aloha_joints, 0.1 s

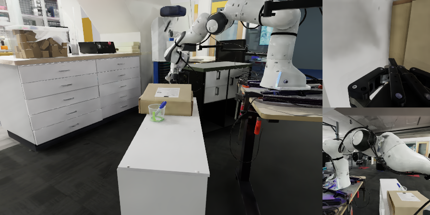R joints -26 75 -15 -63 52 94 -64, 553 -213 40, -6 76 -65, -4 65 76, 0. Camera 366 1119 388, 19 -93 -31, -98 -20 0
[-0.448, 1.316, -0.264, -1.102, 0.907, 1.641, -1.115, 0.00]

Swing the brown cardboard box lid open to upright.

[-0.427, 1.308, -0.241, -1.141, 0.925, 1.695, -1.112, 0.00]
